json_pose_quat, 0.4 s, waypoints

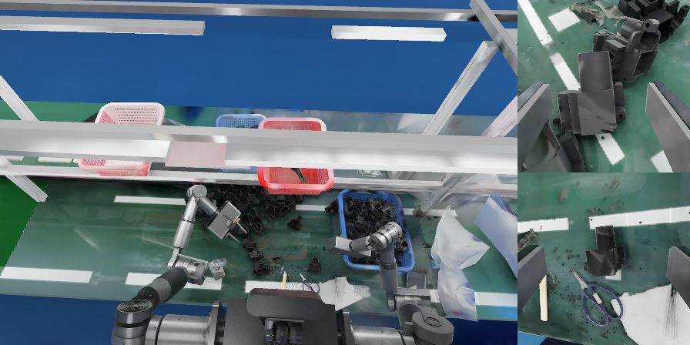R 387 -240 175, 22 30 -93, -7 -94 -33, 61. L 464 163 96, -36 -69 -62, -86 51 -8, 48. Camera -88 47 1424, 57 3 -82, 6 -100 0
{"right": {"position": [0.387, -0.240, 0.175], "rotation": [0.161, -0.980, 0.051, -0.103], "gripper": 0.061}, "left": {"position": [0.464, 0.163, 0.096], "rotation": [0.359, 0.430, -0.792, 0.243], "gripper": 0.048}}

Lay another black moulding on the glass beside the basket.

{"right": {"position": [0.385, -0.240, 0.174], "rotation": [0.160, -0.980, 0.051, -0.102], "gripper": 0.060}, "left": {"position": [0.470, 0.154, 0.086], "rotation": [0.394, 0.455, -0.764, 0.234], "gripper": 0.047}}
